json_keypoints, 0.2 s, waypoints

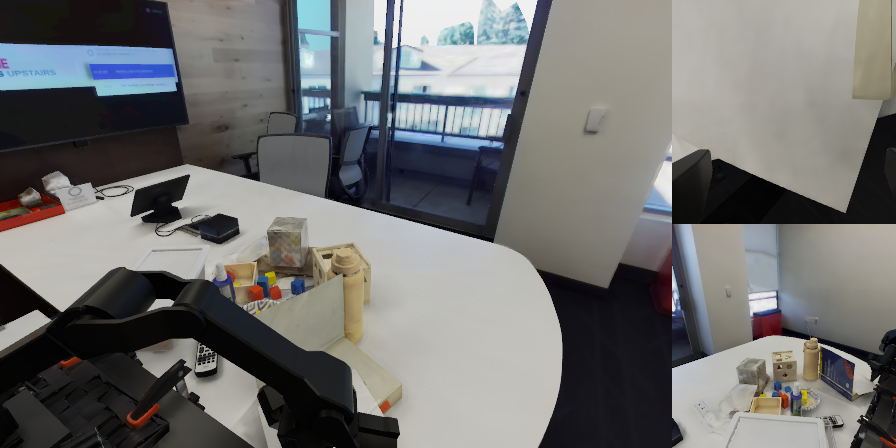R 249 -317 79, 20 42 -89, -39 -80 -46, 66. Camera 6 -543 644, 78 45 -43, 49 -87 -1
{"arm": {"points": [224.9, -367.1, 185.8, 266.1, -282.8, 99.4, 232.5, -351.6, 59.4]}}

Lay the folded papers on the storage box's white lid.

{"arm": {"points": [225.0, -359.8, 163.1, 265.5, -277.1, 75.7, 233.5, -342.9, 37.6]}}
